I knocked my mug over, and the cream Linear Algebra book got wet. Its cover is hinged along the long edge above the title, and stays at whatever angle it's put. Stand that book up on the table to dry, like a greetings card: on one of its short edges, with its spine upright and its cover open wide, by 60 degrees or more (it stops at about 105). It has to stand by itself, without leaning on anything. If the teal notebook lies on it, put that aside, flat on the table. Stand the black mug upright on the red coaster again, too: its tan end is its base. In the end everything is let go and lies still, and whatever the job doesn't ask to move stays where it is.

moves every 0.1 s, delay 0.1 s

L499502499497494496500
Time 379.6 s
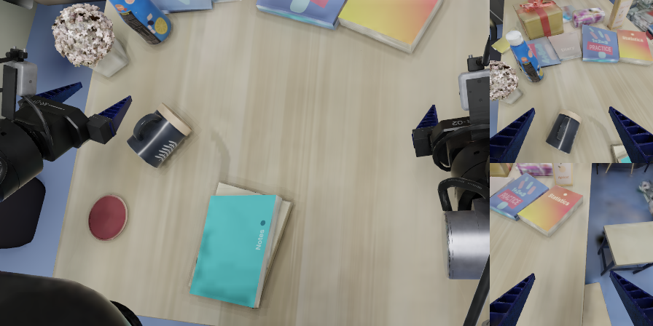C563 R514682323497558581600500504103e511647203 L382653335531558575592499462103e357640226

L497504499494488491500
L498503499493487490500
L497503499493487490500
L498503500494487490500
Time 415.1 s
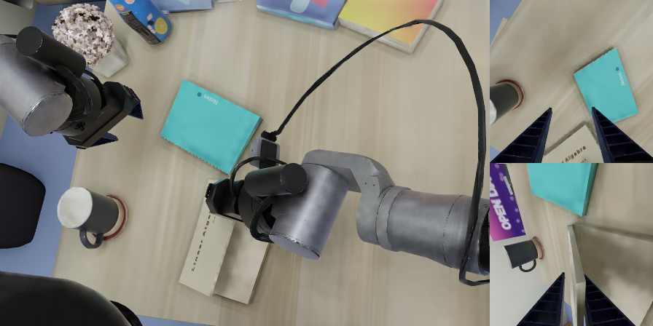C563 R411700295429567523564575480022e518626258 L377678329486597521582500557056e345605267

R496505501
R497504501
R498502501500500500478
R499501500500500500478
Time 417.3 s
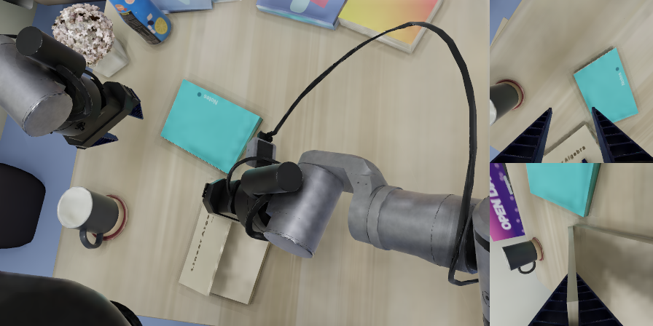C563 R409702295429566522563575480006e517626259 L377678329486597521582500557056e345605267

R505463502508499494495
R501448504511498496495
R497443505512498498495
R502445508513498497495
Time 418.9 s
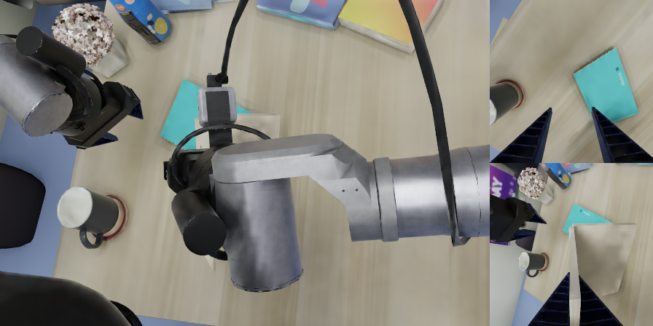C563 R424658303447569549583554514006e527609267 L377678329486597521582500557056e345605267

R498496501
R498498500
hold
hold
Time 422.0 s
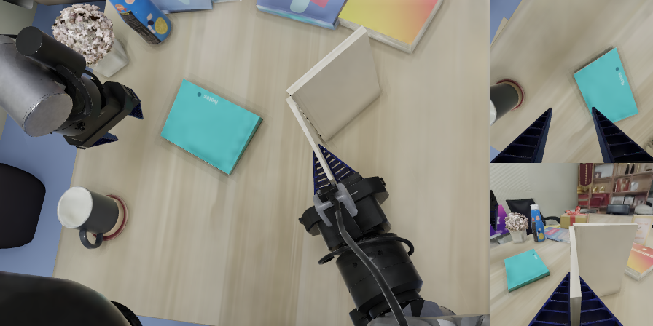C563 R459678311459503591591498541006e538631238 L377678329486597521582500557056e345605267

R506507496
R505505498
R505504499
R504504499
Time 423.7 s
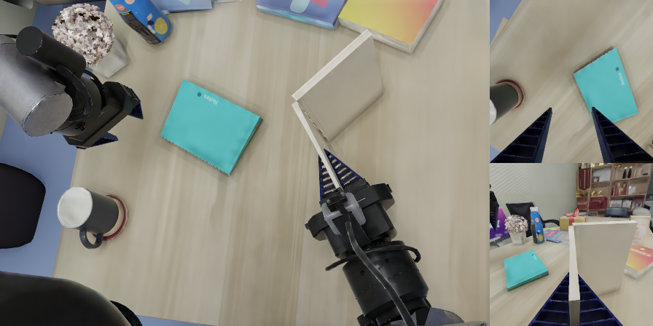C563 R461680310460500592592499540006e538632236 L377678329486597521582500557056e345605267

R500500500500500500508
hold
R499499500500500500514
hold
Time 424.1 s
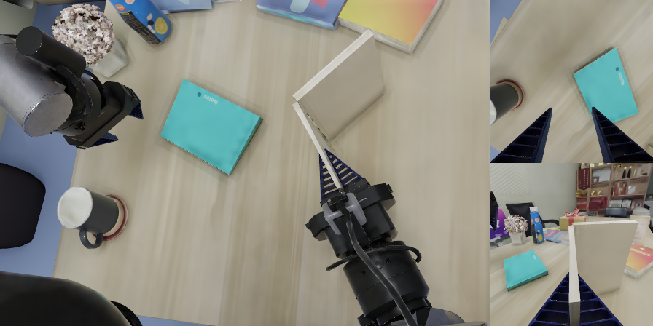C563 R461680310460501592592499540009e538632236 L377678329486597521582500557056e345605267

R498497500501499501496
R498497500501499501490
R499498500
R499498500500500500506
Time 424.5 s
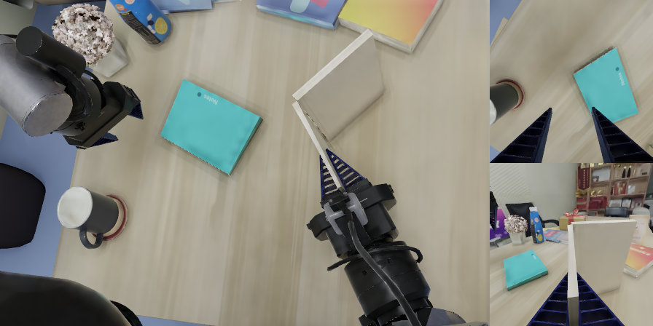C563 R461680310460500592592499540008e538632236 L377678329486597521582500557056e345605267

R499498500500500500522
R500499501500500500520
R503487494500500500509
R507475486
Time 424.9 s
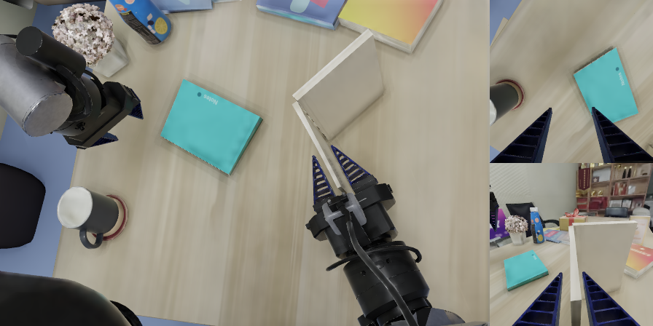C563 R461678309460500592592499540029e539631236 L377678329486597521582500557056e345605267

R509466479
R510462474
R510460473
R510461474
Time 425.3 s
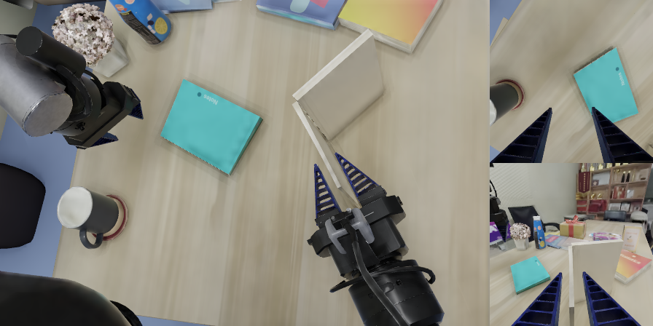C563 R465664301460500592592498540029e548625233 L377678329486597521582500557056e345605267

R505477484
R500493495e504500492
Re501502494
hold
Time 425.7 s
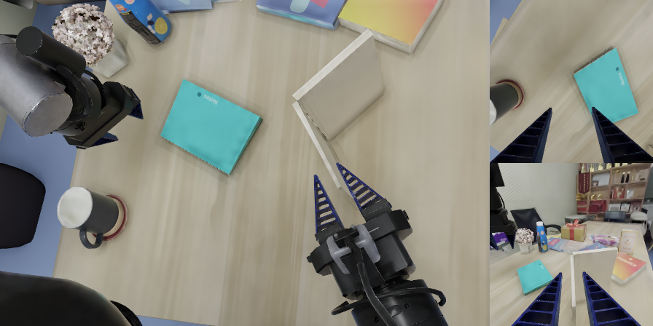C563 R467656295460500592592499540029e553621229 L377678329486597521582500557056e345605267

hold
hold
hold
hold
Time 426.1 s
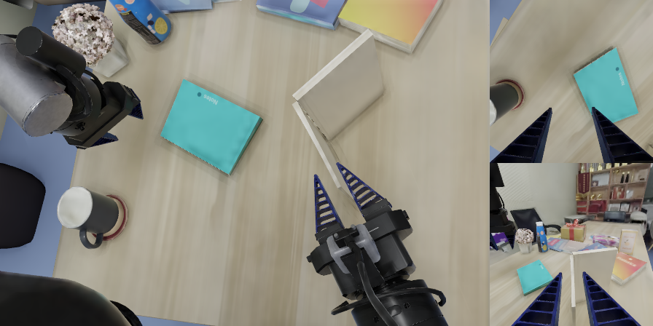C563 R467656295460500592592499540029e553621229 L377678329486597521582500557056e345605267

hold
hold
hold
hold
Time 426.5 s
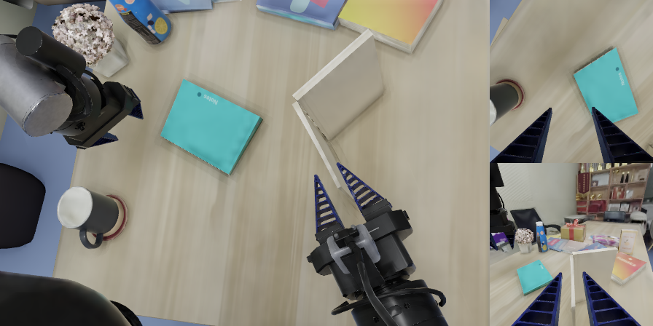C563 R467656295460500592592499540029e553621229 L377678329486597521582500557056e345605267

hold
hold
hold
hold
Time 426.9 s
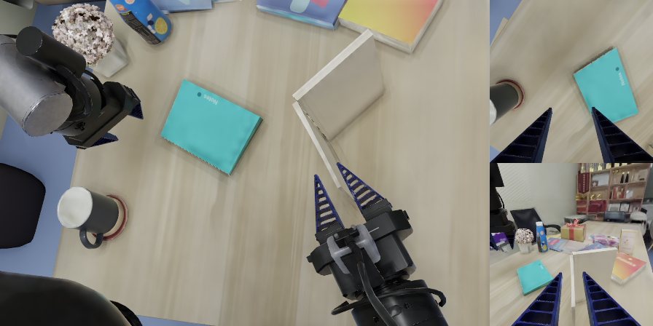C563 R467656295460500592592499540029e553621229 L377678329486597521582500557056e345605267

done
